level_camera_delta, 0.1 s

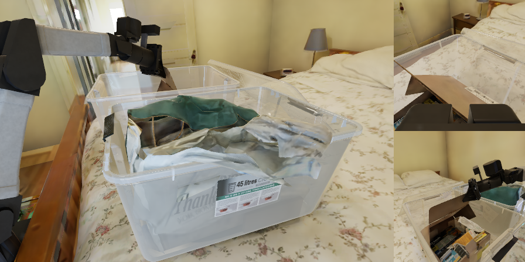R -140 179 818, 47 38 80, 86 1 -51, 0. Camera 397, -4 46 89, 100 8 0

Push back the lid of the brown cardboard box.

R547502511506504494500
